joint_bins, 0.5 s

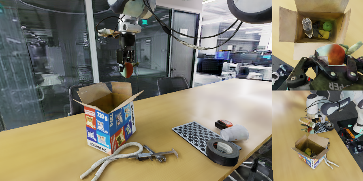R joints 30 30 -21 -64 14 97 148, 693 215 392, 7 10 -99, 68 -74 -3, 67. Camera 55 429 489, 88 -37 -29, -40 -92 -2

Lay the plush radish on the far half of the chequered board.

125 98 101 74 114 139 105 77
